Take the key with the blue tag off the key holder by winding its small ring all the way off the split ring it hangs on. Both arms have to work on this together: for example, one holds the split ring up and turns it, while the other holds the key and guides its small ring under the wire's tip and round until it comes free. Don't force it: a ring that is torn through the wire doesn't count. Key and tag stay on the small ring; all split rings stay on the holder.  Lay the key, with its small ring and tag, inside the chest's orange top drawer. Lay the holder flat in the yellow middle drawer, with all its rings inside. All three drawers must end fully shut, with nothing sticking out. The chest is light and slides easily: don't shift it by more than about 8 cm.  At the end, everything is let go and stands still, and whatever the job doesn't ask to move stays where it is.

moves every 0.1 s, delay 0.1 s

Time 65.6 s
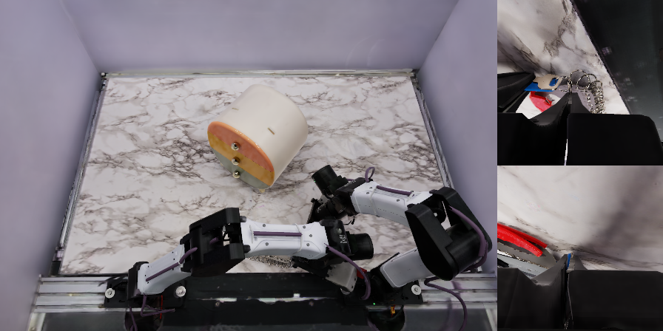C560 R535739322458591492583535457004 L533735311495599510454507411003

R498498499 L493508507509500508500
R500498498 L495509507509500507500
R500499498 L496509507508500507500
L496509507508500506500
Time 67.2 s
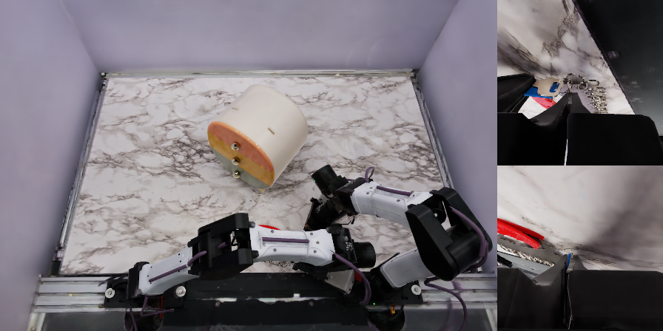C560 R534738322457590492582536456004 L531737312488597519454512412003

hold
hold
L501500502
L502500502
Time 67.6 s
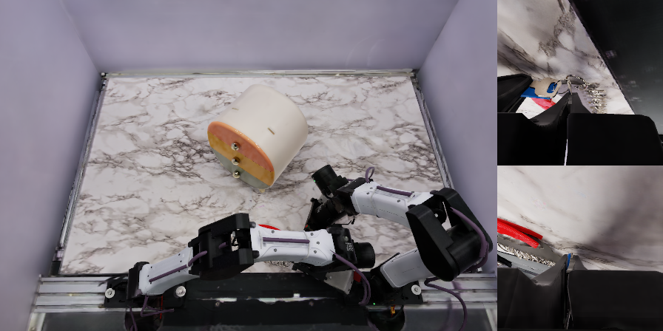C560 R534738322457590492583536456004 L531737312487597519454511412003

L502499501
L502499500
L502499500
L502499501
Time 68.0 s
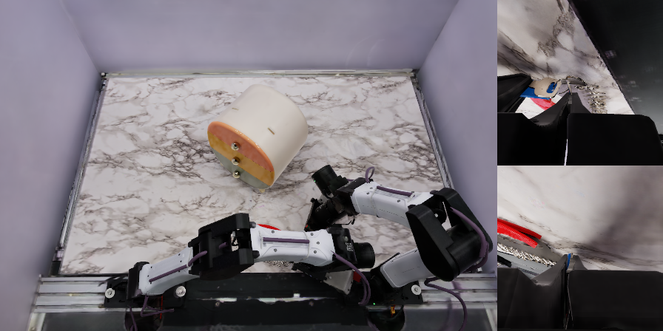C560 R534738322457590492583535456004 L531737312487597519454511412003

L502499501
L502499501
L502499500
L502499500
L502499500
L502499500
L502499501
L502499501
R500499501 L502499500501500501500
R501498501 L502499500502500503500
L502499500502500502500
L501499502
hold
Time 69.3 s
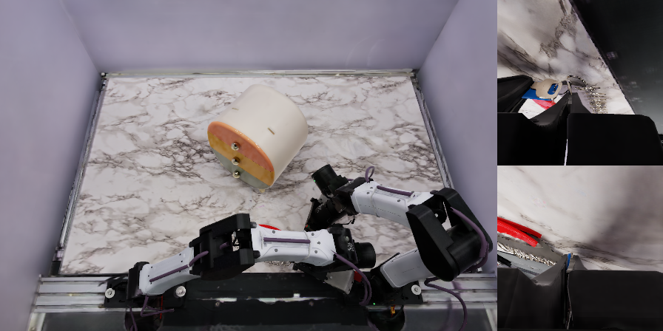C560 R534738322457590492583535457004 L531737312486597519454511412003

hold
hold
hold
hold
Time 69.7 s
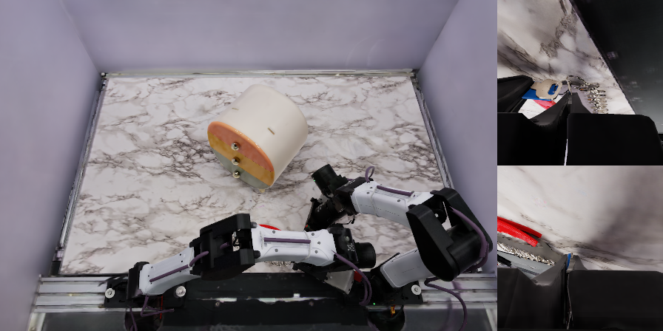C560 R534738322457590492583535457004 L531737312486597519454511412003

hold
hold
hold
hold
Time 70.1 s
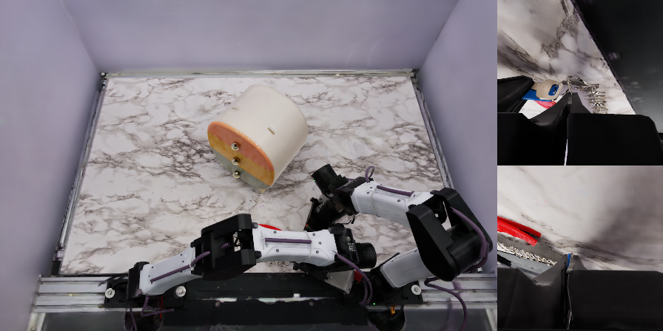C560 R534738322457590492583535457004 L531737312485597520454511412003

R501500499499500501497
R502501501498500502497 L500499500500500499500
R502501502 L500498500499500498500
R502501502 L500498500499501497500
R501502501 L499497498497501496500
R500502501 L498496498496501494500
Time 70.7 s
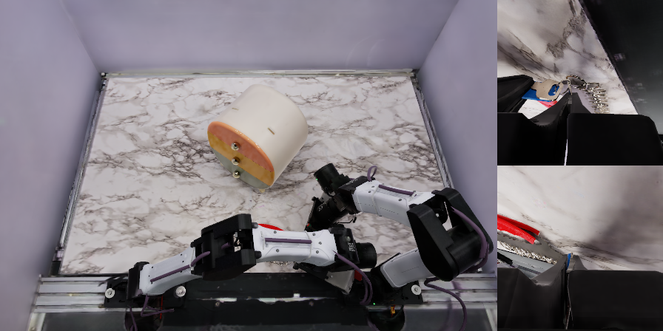C560 R535737323456590492582536456004 L531737313486597522454513412003

R500502501 L498494497494501493500
R500502501 L497493497493501493500
R500502501 L498494497493501495500
R500502501 L498494495494502496500
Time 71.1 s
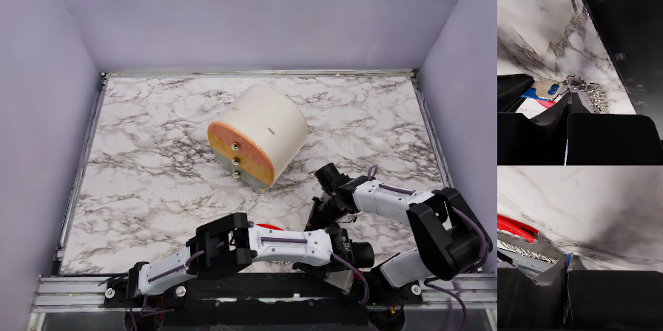C560 R535737323456589491582537456004 L531737313490597522454515412003

L499494496494502497500
L498494496495501497500
L498494496495501497500
L499494496495501497500
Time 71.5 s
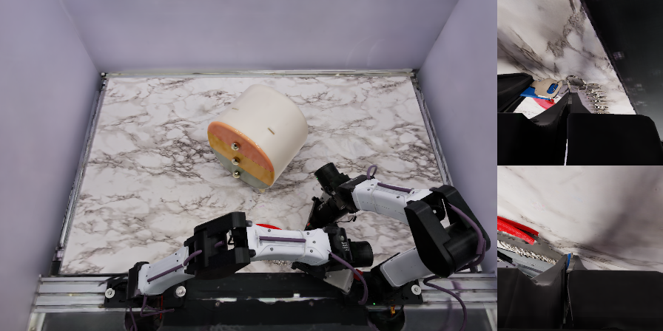C560 R535738323455589490582536456004 L531737313492598520454514412003

L499495497496501498500
L500498498
R501501501 L500499499
R501501501
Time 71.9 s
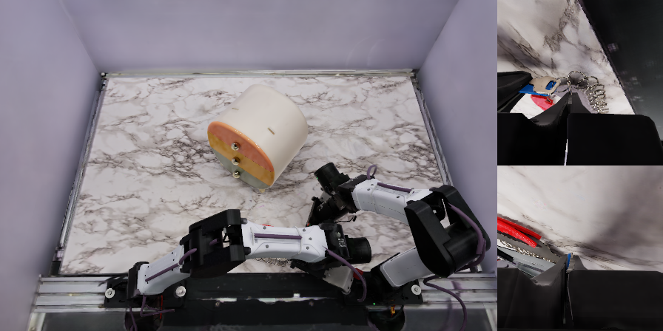C560 R535737323455589490582537456004 L531736312494599516454512412003

R501501501
R501501501
R501501501
R501501501
R501501501
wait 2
R500501500 L499501501
R499501498 L499503501
R498501497 L499504501
R498501496 L499504500
R498500496 L499504500500500501514
R498500496 L499504500500500501514
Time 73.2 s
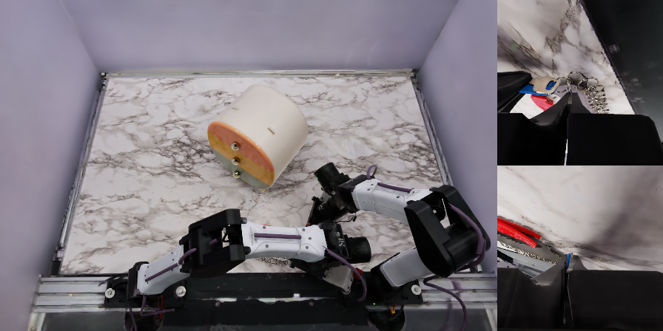C560 R535738323456589490582536456004 L531736312495599516454512412004

R498500495 L499502501499500497512
R498499493 L499501503498501492500
R498499492 L500500504496502485500
R498499492 L506497504493502478500
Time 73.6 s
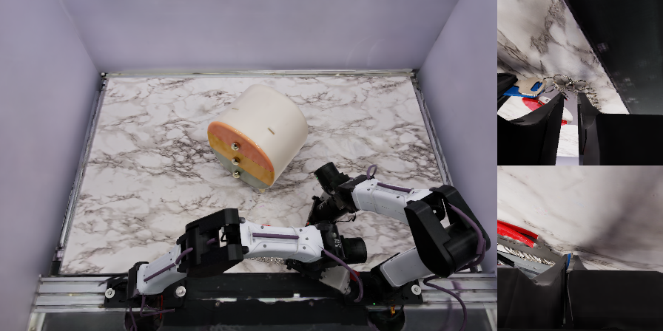C560 R535738324456590492582536455004 L529737311496599512454509412017

R499499493 L508497504490503475500
R500500494 L510499505489503473500
R501501494 L514501504489504472500
R501502494 L516501503489505471500
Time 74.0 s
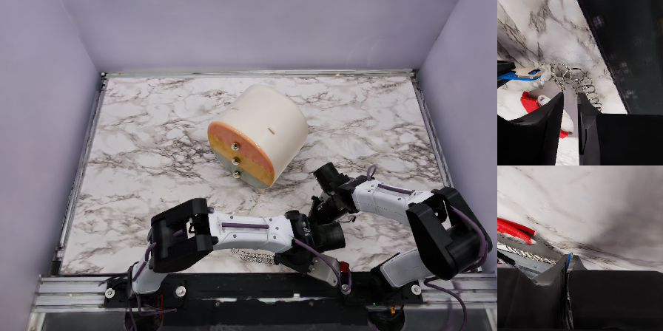C560 R535737323456589492582537456004 L525735311516599501455508411017

R501502495 L523499505490505469500
R500501496 L526496507491504468500
R499499498 L527495507494504472500
R499499499 L526495507497504476500
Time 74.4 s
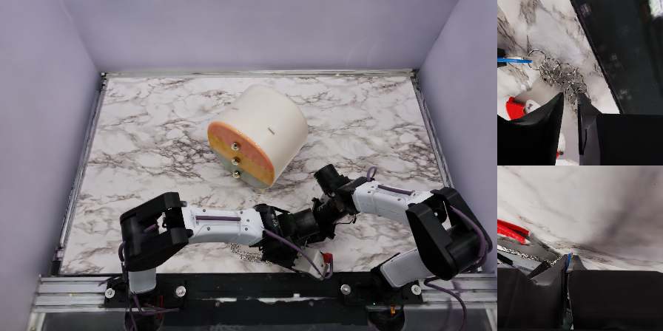C560 R535738322456589491582536456004 L523736311536592487456505411017

L525495507500503483500
L522495507501502487500
L520496508502501490500
L516497508503501492500
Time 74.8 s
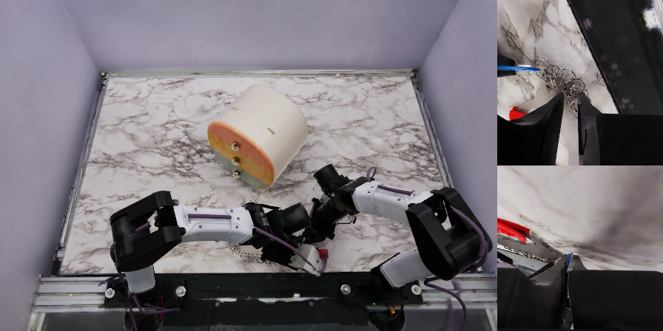C560 R535738322456589491582536456004 L525735310547587482454506411017

L513498509503500494500
L512498509504500495500
L511499508503500496500
L508499507503500497500
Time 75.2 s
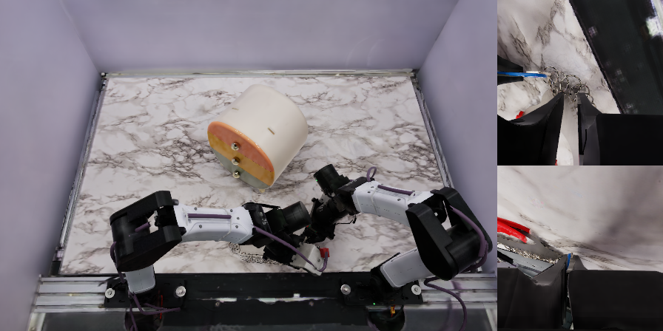C560 R535738322455589491582536456004 L527734311550585482454508412017

L505501505
L503502504
L501502502
L499503502
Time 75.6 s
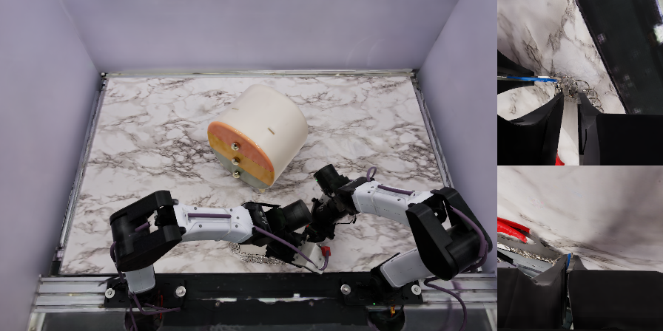C560 R535738322455589491582536456004 L529734312553583483454511412017

L499503501
L499503501
L499502501
hold
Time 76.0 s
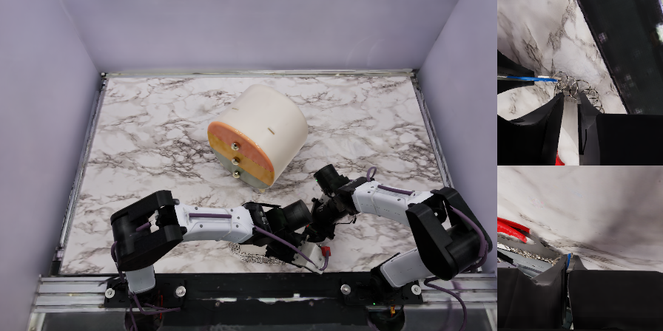C560 R535738322455589491582536456004 L529734312552584484454511412017

hold
hold
hold
hold
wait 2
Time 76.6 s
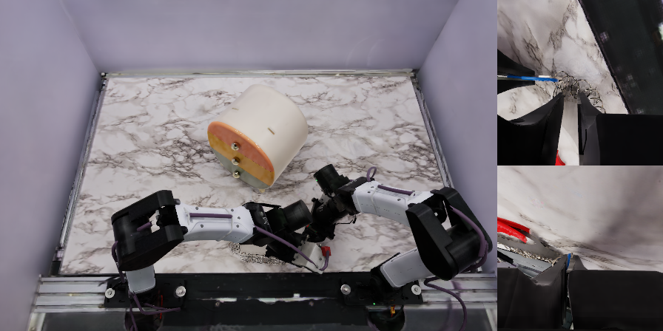C560 R535738322455589491582536456004 L529734312552584484454512412017

hold
hold
hold
hold
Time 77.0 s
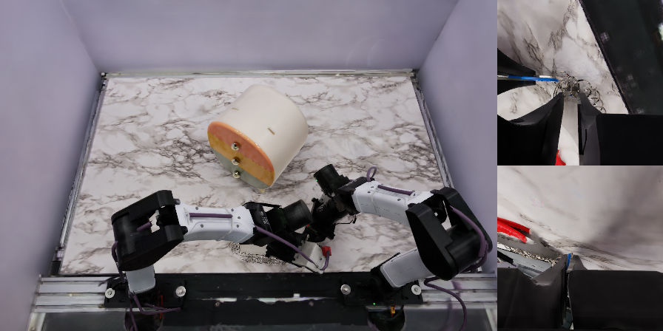C560 R535738322455589491582536456004 L529734312552584484454511412017

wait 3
L500497500
L500495499
L501491500
L501488500
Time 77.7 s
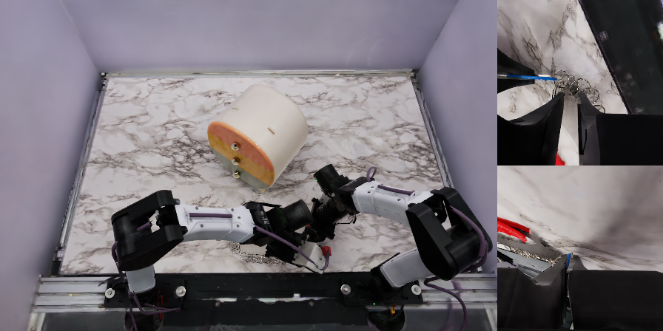C560 R535738322455589491582536456004 L529734312551584484454511412017

R500500502 L503488503
R501500503 L503490506501500501500
R503500505 L503494508
R504500507 L503499510501499503500
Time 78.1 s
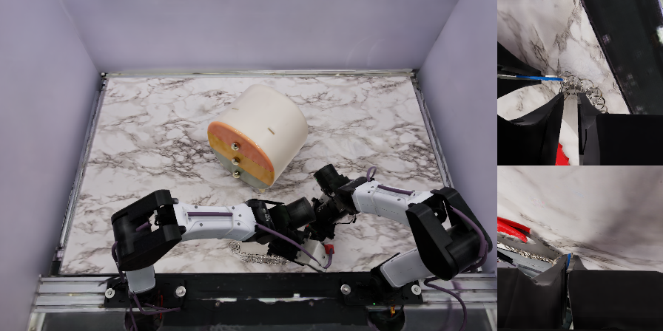C560 R535738322455589491582537456004 L530731313551584484454511412017

R503501505 L499505508501499503500
R502500504 L497510505501500504500
R502500502 L495511502
R502500502 L496511502
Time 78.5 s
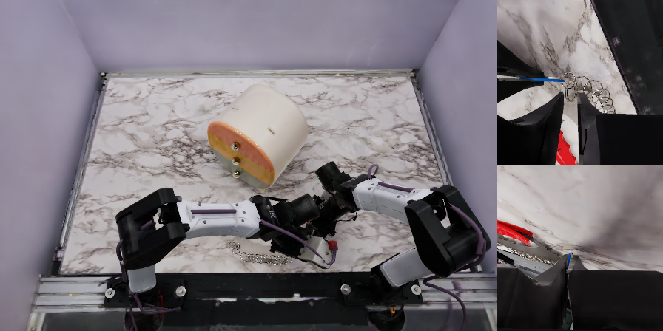C560 R536738324455589492582537456004 L532731315550585485455511412017

L497511502
L497512502
L498510502
L498509502
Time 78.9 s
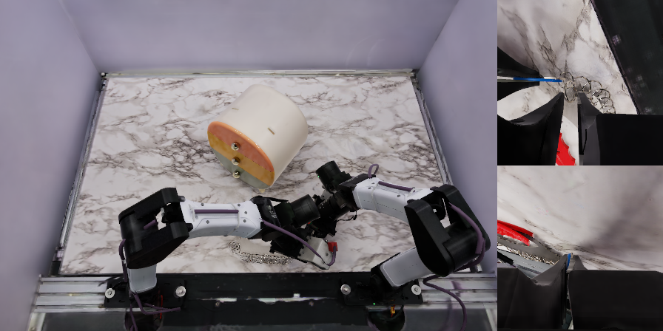C560 R536738324455589491582537457004 L531733315549586485454510412017

L498507502
L498507502
L498507502
L498506502
